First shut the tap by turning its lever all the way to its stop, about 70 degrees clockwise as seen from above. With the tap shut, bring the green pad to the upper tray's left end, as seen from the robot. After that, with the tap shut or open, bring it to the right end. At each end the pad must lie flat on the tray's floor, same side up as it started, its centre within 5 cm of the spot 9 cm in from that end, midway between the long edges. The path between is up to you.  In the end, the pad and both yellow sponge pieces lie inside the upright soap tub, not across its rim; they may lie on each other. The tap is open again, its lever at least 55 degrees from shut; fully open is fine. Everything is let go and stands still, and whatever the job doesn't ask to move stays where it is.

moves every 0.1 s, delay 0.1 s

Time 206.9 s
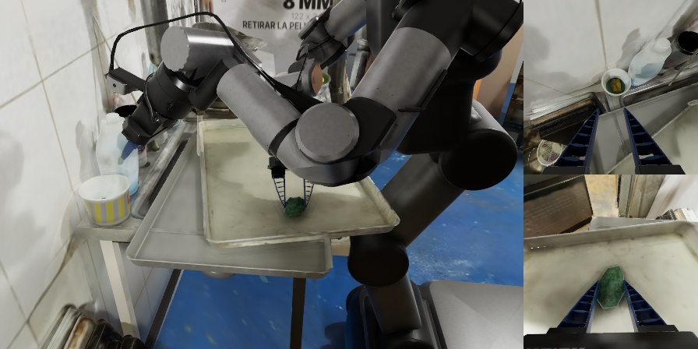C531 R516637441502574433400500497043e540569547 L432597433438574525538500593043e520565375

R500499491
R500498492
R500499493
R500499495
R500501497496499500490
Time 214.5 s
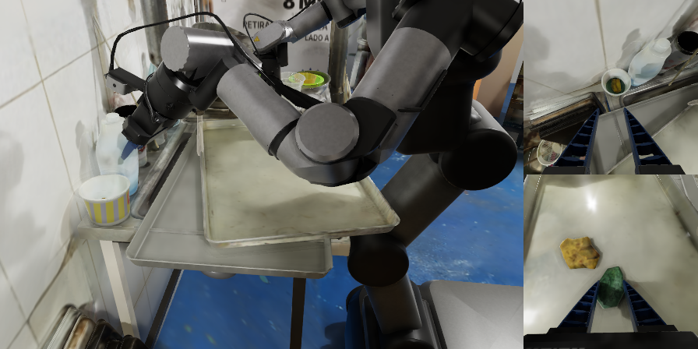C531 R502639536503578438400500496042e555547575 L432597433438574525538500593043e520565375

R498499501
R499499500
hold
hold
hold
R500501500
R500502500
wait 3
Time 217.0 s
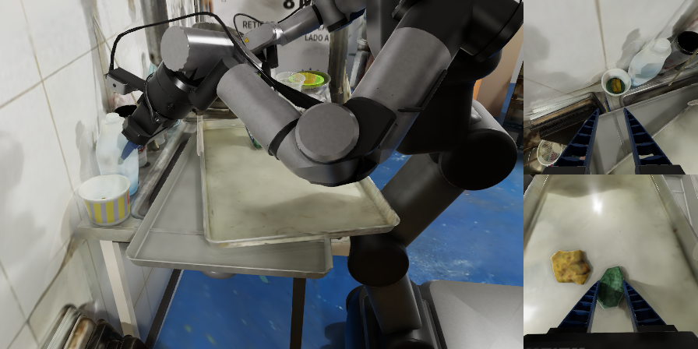C531 R496637525509577436401500486042e547550570 L432597433438574525538500593043e520565375

R491499486499496500490
R491499484499497500490
R493499487499497499490
R496500493
R496499494499499500490
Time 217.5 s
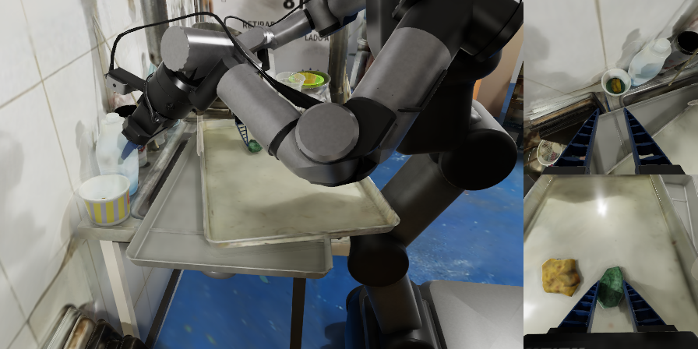C531 R492637519513575435402500481042e542552565 L432597433438574525538500593043e520565375

R497500495
R497499494499498500490
R497499494e492496496
R497500495e492495497
R498500497500499500490
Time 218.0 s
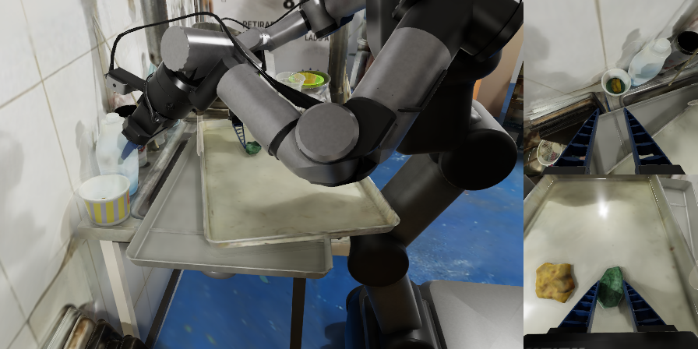C531 R491637516514574435402500479042e539552563 L432597433438574525538500593043e520565375

R498499498
R498499496500499500490
R499499497
hold
hold
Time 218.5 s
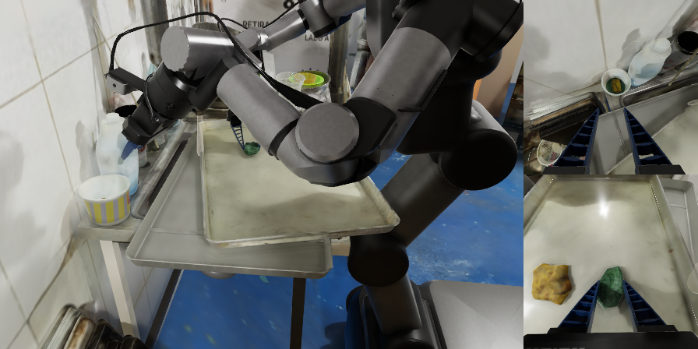C531 R490637515514575435402500478042e538552562 L432597433438574525538500593043e520565375

hold
R500500500499499500522
R500500500499499500522
R499500500500501500515
hold
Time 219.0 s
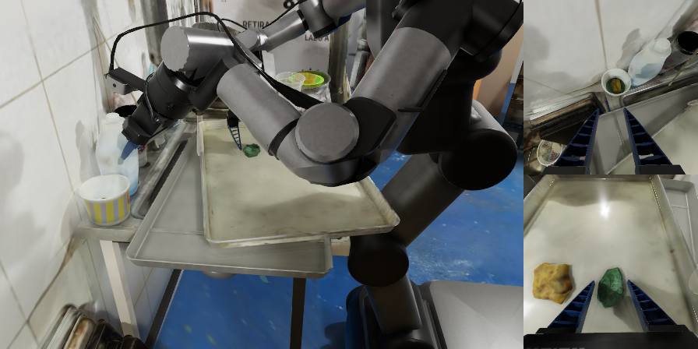C531 R490637515515574435402500478062e537552562 L432597433438574525538500593043e520565375

hold
hold
hold
R500490503
R499480505
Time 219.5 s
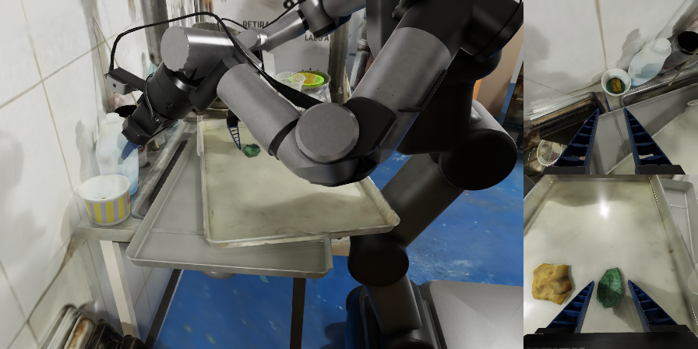C531 R491636516515574435402500478062e538551563 L432597433438574525538500593043e520565375

R497472510
R495468513
R495473514
R495479512
R497489507
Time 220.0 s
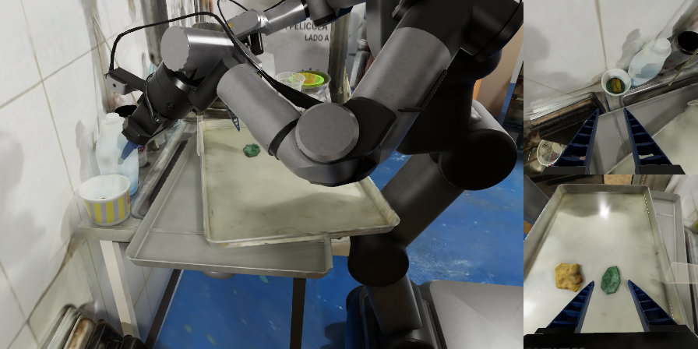C531 R489623522515574435402500478062e539544567 L432597433438574525538500593043e520565375

R498496502e497493500
Re497495500
hold
hold
hold
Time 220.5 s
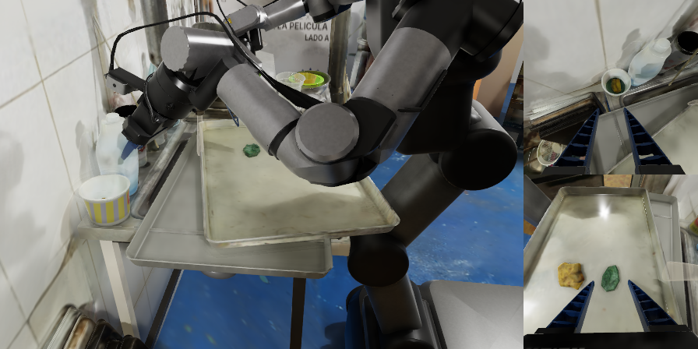C531 R489622522514574435402500478062e539542568 L432597433438574525538500593043e520565375

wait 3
Re499500499
R501500499501501499500e499501499
R502501499502502497500e500502499
R502502498502502497500e501503499
R503503497502504496500e502503500
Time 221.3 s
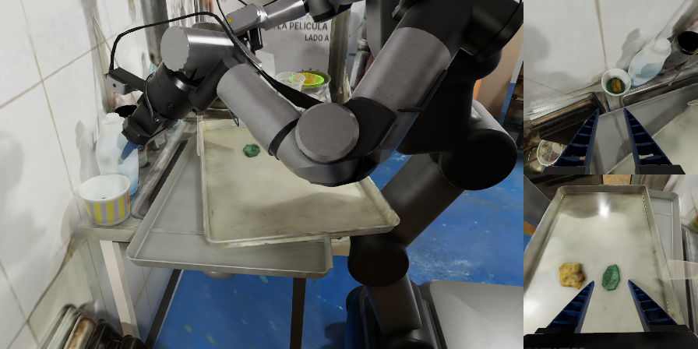C531 R489622522515576436402503481062e539543568 L432597433438574525538500593043e520565375

R504502496503505495500e503504501
R504503497505506495500e504504501
R503502496505507495500e505505501
R502502498505508495500e505505501
R500501498506509495500e505505501
